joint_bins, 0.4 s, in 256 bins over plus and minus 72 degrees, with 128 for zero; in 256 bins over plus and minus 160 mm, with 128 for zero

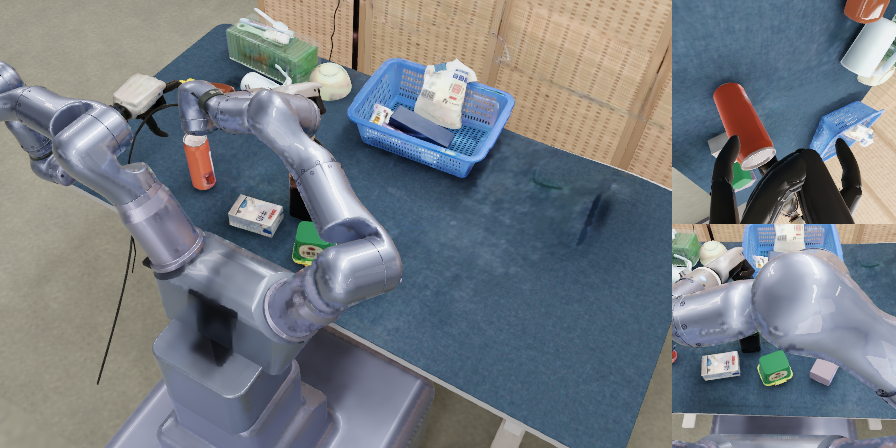R joints 147 -99 23 -52 76 89 -106, 374 90 241, -1 1 -100, 100 9 -1, 29, tips -29 97 112, -50 120 134, -46 76 90, -56 72 72, -63 75 50. L joints -6 -66 -5 -94 82 83 3, 348 429 168, 44 -57 -70, 87 8 48, 96, tips 30 74 132, 43 155 135, 39 78 82, 46 79 64, 56 80 46. Camera -506 -483 1207, 56 32 -77, 50 -87 0

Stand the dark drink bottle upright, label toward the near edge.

128 128 128 128 128 128 128 0 128 128 128 128 128 128 128 128 128 128 128 128 128 128 128 128 128 128 128 128 128 128 255 128 128 128 128 128 128 128 128 128 128 128 128 128 128 128
